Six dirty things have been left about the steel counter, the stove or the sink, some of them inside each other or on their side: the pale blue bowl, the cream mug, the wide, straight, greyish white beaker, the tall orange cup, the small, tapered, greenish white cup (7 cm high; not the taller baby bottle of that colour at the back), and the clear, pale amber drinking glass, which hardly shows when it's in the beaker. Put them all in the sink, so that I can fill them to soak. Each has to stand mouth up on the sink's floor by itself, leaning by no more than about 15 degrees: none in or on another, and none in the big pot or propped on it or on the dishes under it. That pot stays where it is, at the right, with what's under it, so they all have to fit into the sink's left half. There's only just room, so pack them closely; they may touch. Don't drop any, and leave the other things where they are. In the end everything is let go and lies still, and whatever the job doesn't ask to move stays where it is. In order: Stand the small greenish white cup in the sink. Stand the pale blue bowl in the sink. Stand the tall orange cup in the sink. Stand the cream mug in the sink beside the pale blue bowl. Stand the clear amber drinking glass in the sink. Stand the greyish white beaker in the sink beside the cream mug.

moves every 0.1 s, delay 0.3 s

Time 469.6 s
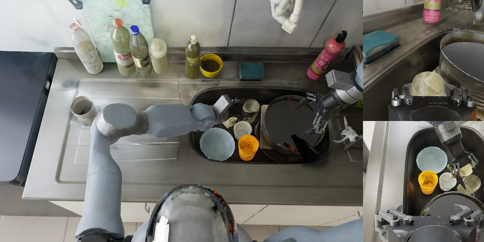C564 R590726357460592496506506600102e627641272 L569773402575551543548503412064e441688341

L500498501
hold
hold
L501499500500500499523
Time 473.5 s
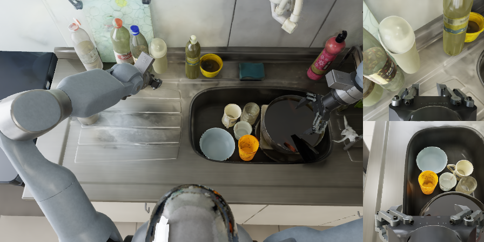C564 R590726357460592496506506600102e627641272 L463738417516581556583520447035e412623312

L429483460496480493500e484483454
L446488462497483493500e486488459
L460493467497486493500e488493467
L475496475498490494500e492496476
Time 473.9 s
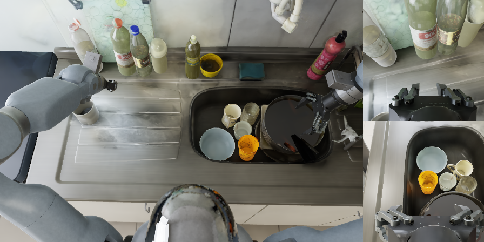C564 R590726357460592496506506600102e627641272 L423728404501585553597512478035e404612293

L486497485499494496500e495498485
L496499493e498499494
L500500498
hold
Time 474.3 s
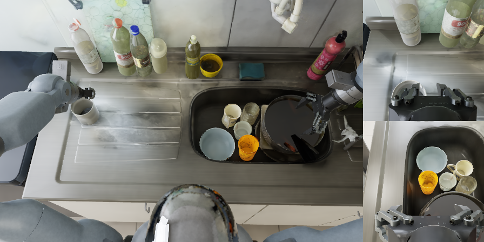C564 R590726357460592496506506600102e627641272 L408726393500586550600503495035e400609281

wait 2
L500514498
L501529497
L501540495
L501540496
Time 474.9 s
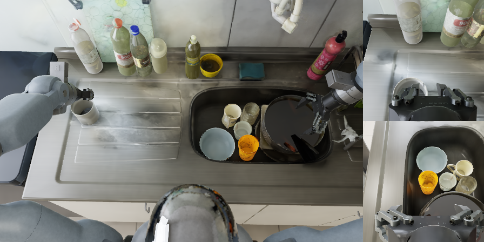C564 R590726357460592496506506600102e627641272 L407726392500586551600502496035e399610281

L501537498
L501528499
L501519499
L501508501500500500465
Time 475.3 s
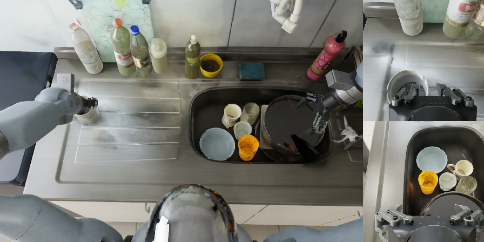C564 R590726357460592496506506600102e627641272 L407740391500587550600502496035e397614286

L501503501500500500465
L501500501500500500476
L500500501500500500495
L500500500500500500495
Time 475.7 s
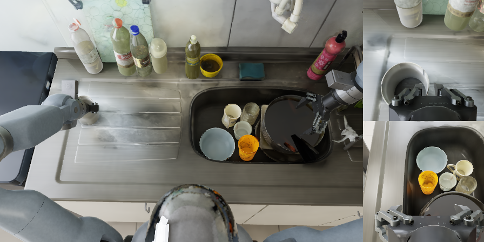C564 R590726357460592496506506600102e627641272 L408747391500587550600502496015e395617290

L501500500500500500495
L501492500
L500484500e497496489
L500469501e499491480
L499459503
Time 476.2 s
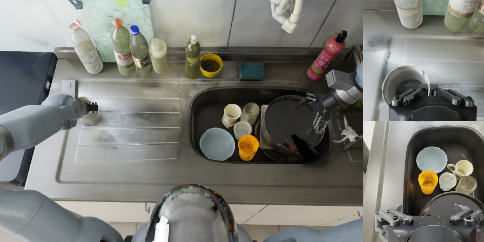C564 R590726357460592496506506600102e627641272 L408747391500587550600502496006e395617290

L499470505
L498487504
L498498501
L498498501
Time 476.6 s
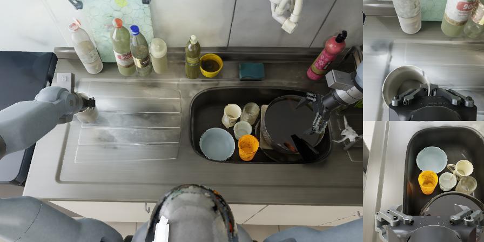C564 R590726357460592496506506600102e627641272 L408736390500587549600502496006e395614284

L498498501
L498498501
L499498501
L499498501
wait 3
L513494500501507502495
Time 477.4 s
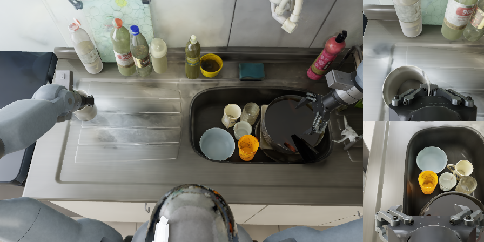C564 R590726357460592496506506600102e627641272 L408735391500587550600502496006e396613283

L528488500501514503495
L539487499501516502495
L538488500501515502495
L538491499500514502495e515491503
L539491499500514501495e518490504
L538492499500514501495
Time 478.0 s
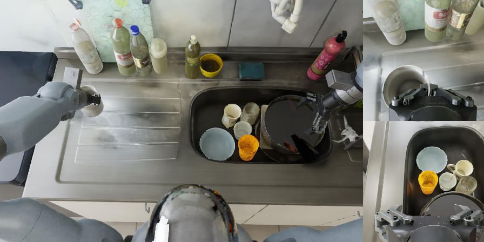C564 R590726357460592496506506600102e627641272 L418730391505586551598507479006e398610282

L537494499500513501495
L539494499499512501495
L539495498499512501495
L538495500500512501495
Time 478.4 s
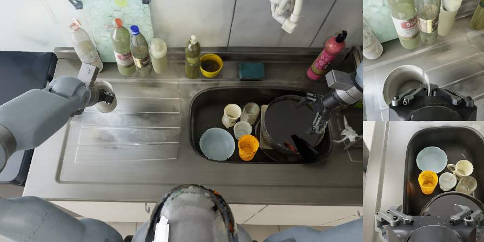C564 R590726357460592496506506600102e627641272 L432726391513586549591509460006e404607283

L537496500500511501495e521493510
L538496500499511501495e524493510
L538497500499511501495
L537498501500511500495
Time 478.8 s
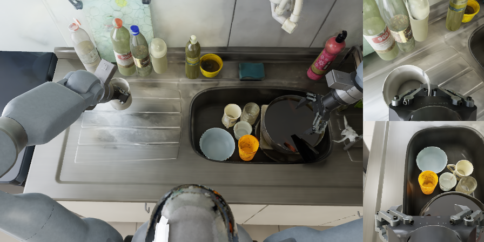C564 R590726357460592496506506600102e627641272 L447724390519587546583511445006e409606286

L538499500499511500495
L539498500499511500495
L539498500500510500495
L537500500500510500495
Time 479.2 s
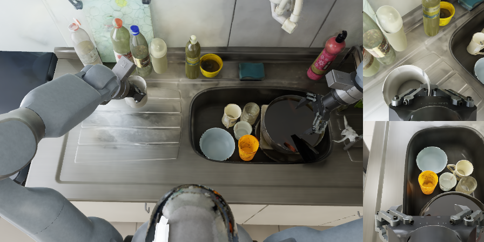C564 R590726357460592496506506600102e627641272 L462723389525587542573511433006e416604290

L538501500499510500495
L539501501499510499495
L538501500499510499495
L537503500499510499495
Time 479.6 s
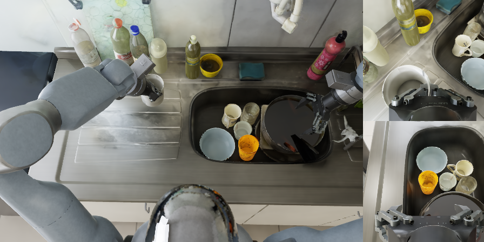C564 R590726357460592496506506600102e627641272 L477722389530588537563511423006e422605295

L539503501499510499495e506511519
L539504501499510499495e504513520
L538505500499509499495
L537507500499509499495
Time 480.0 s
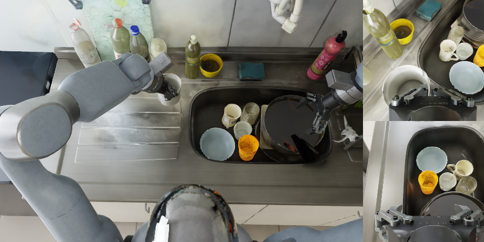C564 R590726357460592496506506600102e627641272 L492723388535588531551510415006e428606301

L538507500499510499495e508515521
L537510501499510499495e505519524
L537512500498510498495
L535514499498510498495
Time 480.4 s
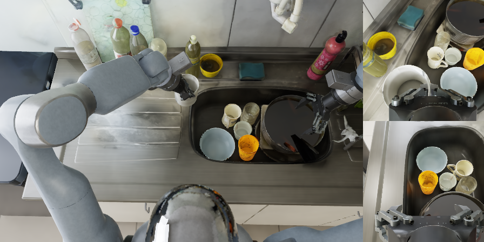C564 R590726357460592496506506600102e627641272 L508726388539589524537509407006e433612309

L532519501499509497495
L528524501499509497495e502529526
L525528499498510498495e498534528
L516531499498506498495
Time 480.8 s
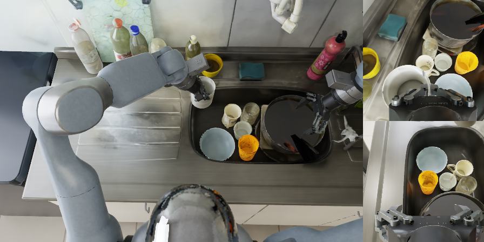C564 R590726357460592496506506600102e627641272 L522732388544588517524506403006e437620318

L508533501499502498495
L503536499499502499495e493529517
L501538499e490532517
L502537499
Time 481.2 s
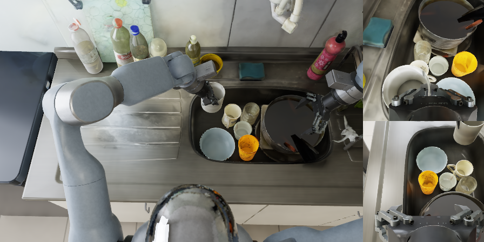C564 R590726357460592496506506600102e627641272 L528743388547588511515505401006e438630326

L502536498
L502536499
L501536499e492532512
L500532499e489533511
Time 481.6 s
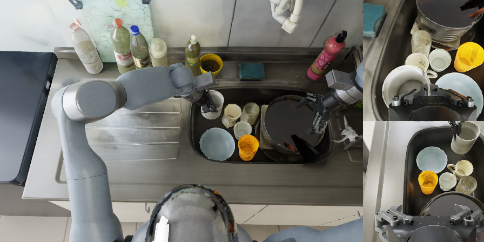C564 R590726357460592496506506600102e627641272 L528758388547588510513504401006e436641333

L501522498
L502517499
L503514501
L502514499e492520504
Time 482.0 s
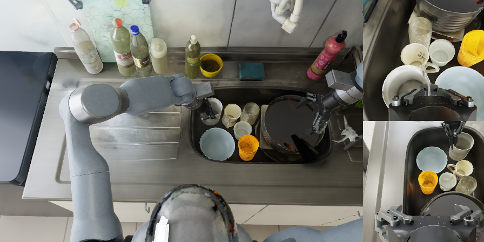C564 R590726357460592496506506600102e627641272 L528772388547588510513504401006e435651337

L501513499e489520503
L501510499
L502507499
L501505500
